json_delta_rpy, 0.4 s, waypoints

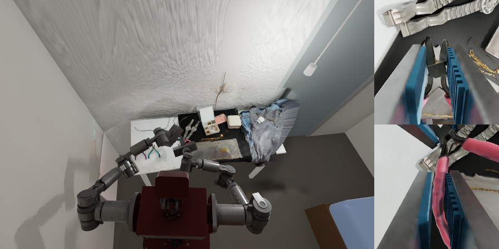R 469 -24 123, 59 11 -80, 34 -93 12, 9. L 522 -3 119, 31 -41 -86, 63 -58 51, 14. Camera -122 -37 1321, 54 -1 -84, 2 -100 3

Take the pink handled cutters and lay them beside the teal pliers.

{"right": {"position": {"x": -0.1, "y": 0.1, "z": 0.1}, "grip": 0.25}, "left": {"position": {"x": 0.0, "y": 0.0, "z": 0.1}, "rotation": {"roll": 0.0, "pitch": 0.1, "yaw": 0.1}, "grip": 0.00}}
